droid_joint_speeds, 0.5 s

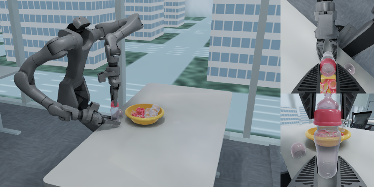R joints -130 -15 8 -119 3 15 38, 274 -99 27, 69 64 -34, 69 -73 1, 64. L joints -40 2 104 -121 -49 59 -47, 266 -106 157, 0 0 -100, -66 75 0, 49. Camera 1001 -1674 848, -32 88 -34, 94 34 0

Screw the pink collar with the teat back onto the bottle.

[0.00, 0.00, 0.00, 0.00, 0.00, 0.00, 0.00, 0.61, 0.02, 0.00, 0.01, 0.00, 0.00, 0.01, 0.02, 0.65]
